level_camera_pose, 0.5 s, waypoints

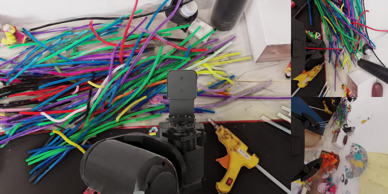R 633 518 181, -38 58 72, 88 -1 47, 92. L 78 745 208, 10 87 49, 100 -9 -4, 3. Camera 767, 0 94 33, 100 0 0
R658629295462558572588499547092 L519686302510587549600491496003

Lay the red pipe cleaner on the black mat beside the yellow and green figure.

L520683300509587548600491496000
